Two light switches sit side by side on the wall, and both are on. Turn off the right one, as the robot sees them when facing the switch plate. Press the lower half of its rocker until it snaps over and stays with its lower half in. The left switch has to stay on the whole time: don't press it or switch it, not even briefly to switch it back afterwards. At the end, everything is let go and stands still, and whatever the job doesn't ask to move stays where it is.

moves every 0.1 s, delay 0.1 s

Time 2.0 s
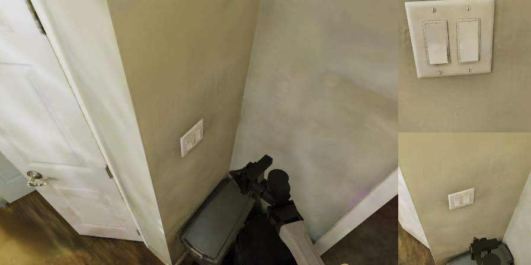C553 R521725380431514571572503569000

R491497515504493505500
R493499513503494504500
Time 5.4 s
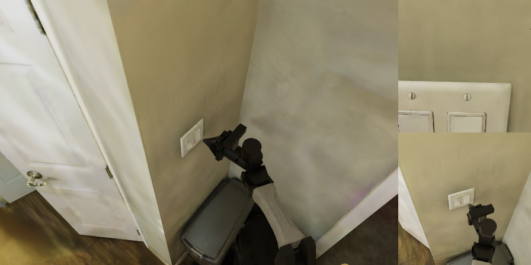C553 R498716407422498563563499578000

R495517509495504498500
R496516506495503498500
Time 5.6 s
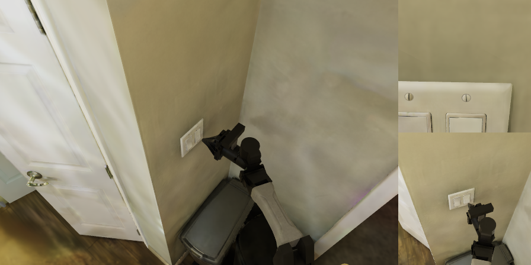C553 R498717408422498563563500578000

R497515504495503498500
R497514503496503498500
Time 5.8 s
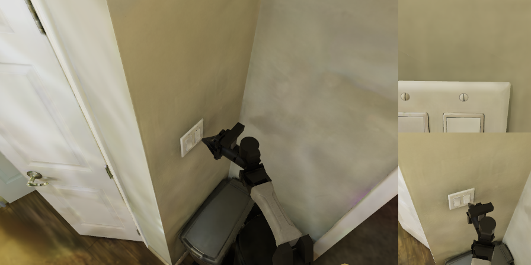C553 R498717408423499563563500577000

R497514504496503498500
R497515504496503498500
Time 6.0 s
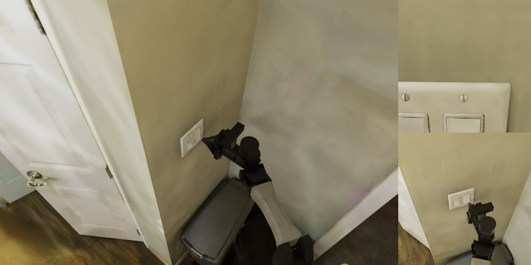C553 R498717408423499563563500577000

R493514506497502499500
R492510508498502499500
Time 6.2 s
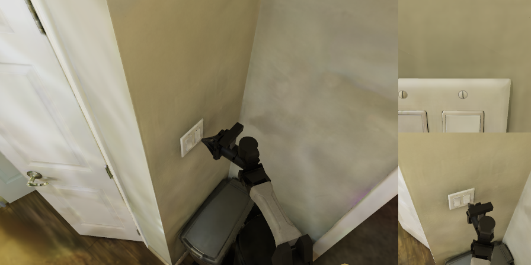C553 R497719409423501564564501577000

R492505508
R496500506
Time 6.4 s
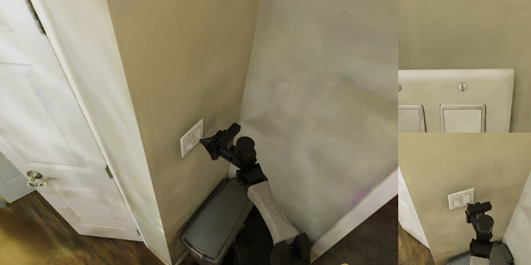C553 R495721410424502565565502576000

R497498504
R497497505
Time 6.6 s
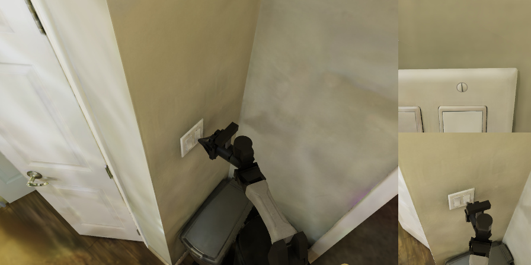C553 R494721411424502565565502576000

R495498506
R493498508
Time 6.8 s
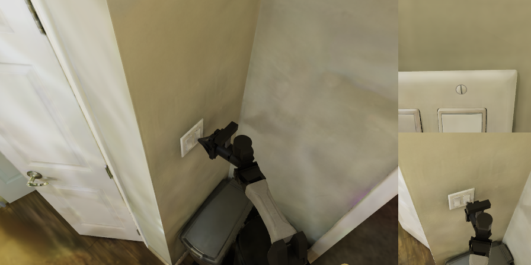C553 R494721411424503565565503576000

R500500500500500500500
hold
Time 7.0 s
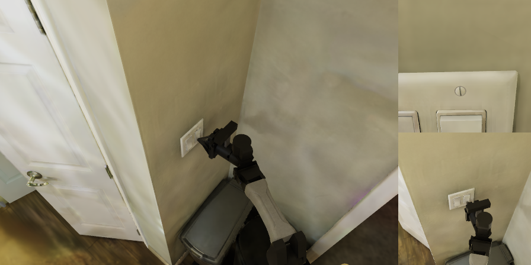C553 R494721411424505565565503576000

hold
hold
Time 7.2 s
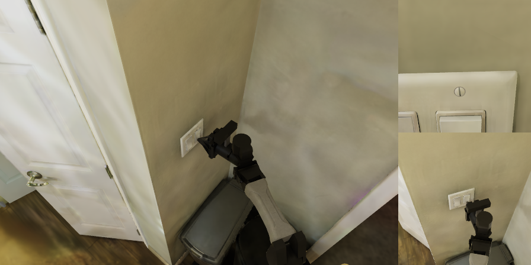C553 R494721411424505565565503576000

R508501494
R515500487
R526499478501500500526
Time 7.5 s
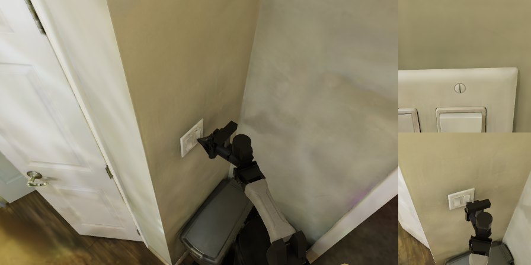C553 R494724411424506565565504576000

R532479471504499502526
R534457472510500504521
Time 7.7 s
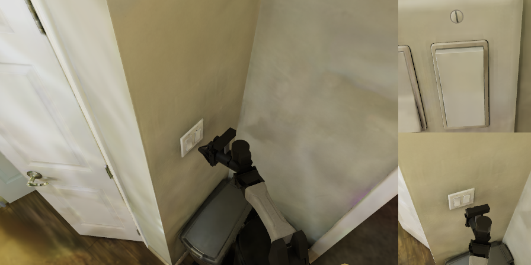C553 R496736406425515564565509575026

R534445475514499505526
R528448478514498505524
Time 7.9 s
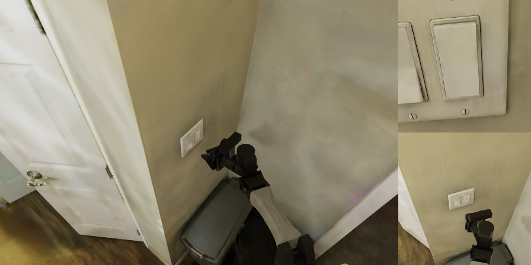C553 R501733404425513565566509574032

R522460478511497504514
R517472480508497502500
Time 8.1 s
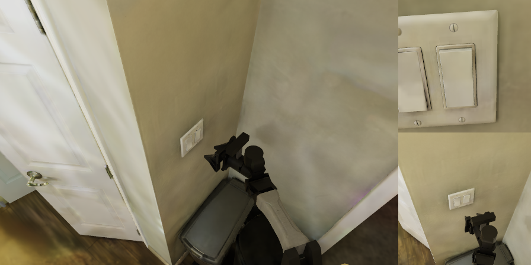C553 R505727402426509566567506574053

R515478482506497502500
R513478485506497502500
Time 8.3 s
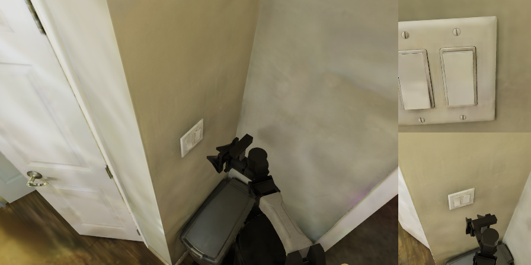C553 R507727400426508566567506574051

R513476486506497502522
R513473486507497502522
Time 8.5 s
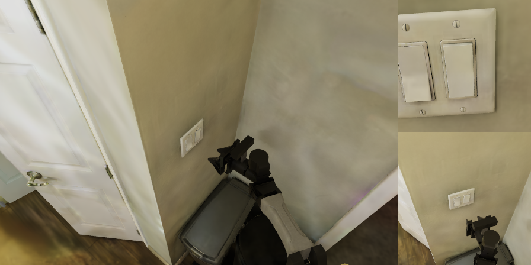C553 R508728399426509566567507574061

R513472485507497502512
R513472484507497502500
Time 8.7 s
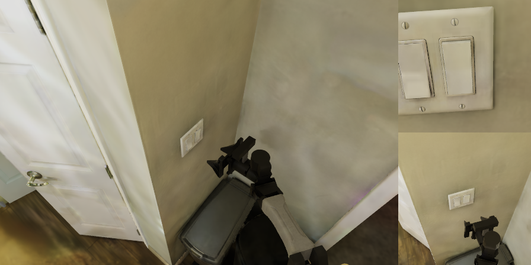C553 R509728398426509566567507574075

R512473485507497502500
R509474487507497502500
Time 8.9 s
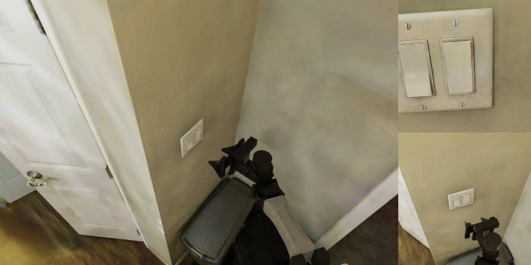C553 R510728397426509566567507574074

R507475489507497502500
R506476490507497502500
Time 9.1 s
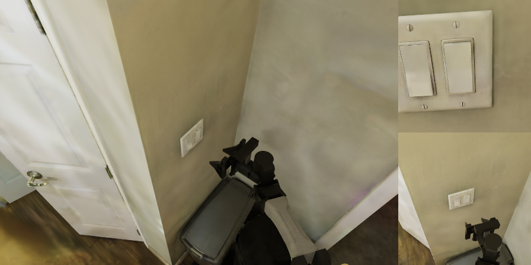C553 R510727397425508566567506574074

R506477491506497502500
R506477491506497502500
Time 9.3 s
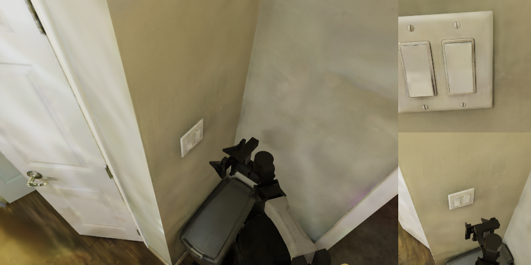C553 R510727397425508566566506575074

R506477492506498501500
R504483494505499501500
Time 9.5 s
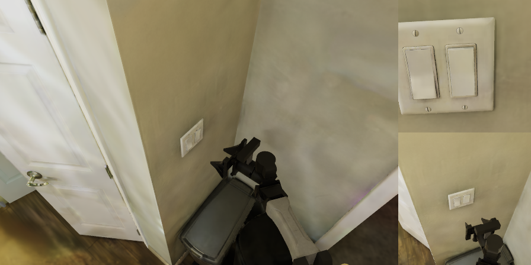C553 R511724396424506565565505575074

R500492497
R499503500
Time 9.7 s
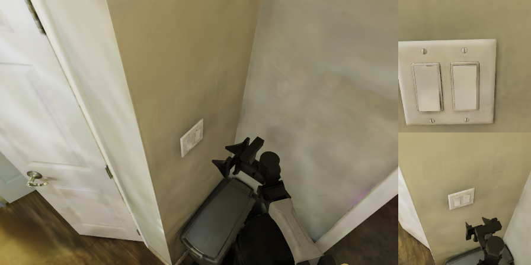C553 R512719394424502565565503576074

R499510502
R499510502
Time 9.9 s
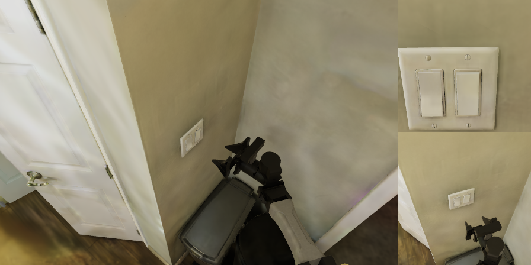C553 R512719394424502565565502576074

R499508503
R499507503
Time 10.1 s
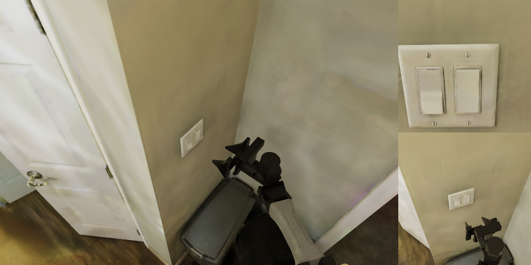C553 R512719394424502565565502576074

R499507502
R499507502
R499506502
R499506502
R499506502
R499506502
R499506502
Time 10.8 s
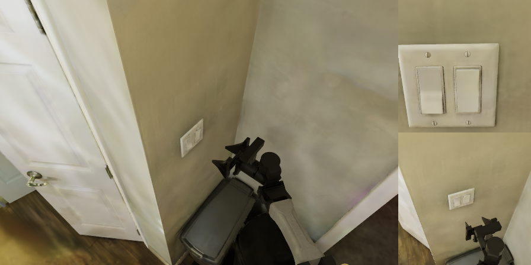C553 R512720394424502565565502576074

R500504502
R500502501
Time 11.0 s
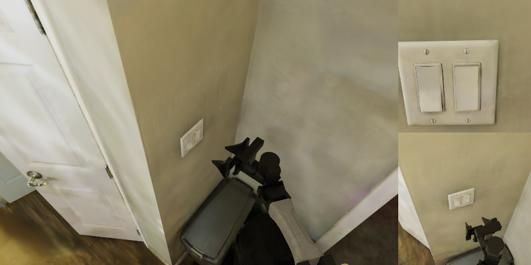C553 R512720394424503565565503576074

hold
hold
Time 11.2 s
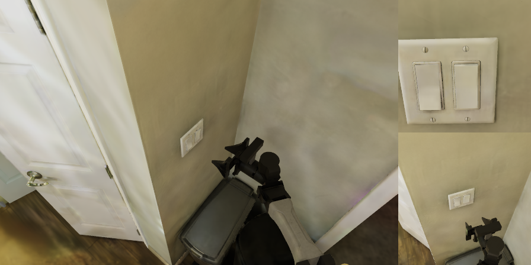C553 R512721394424503564565503576074

hold
hold
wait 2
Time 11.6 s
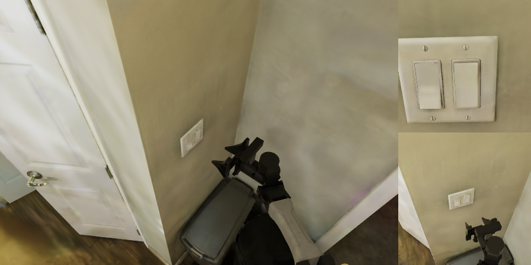C553 R512721394424503564565503576074

done
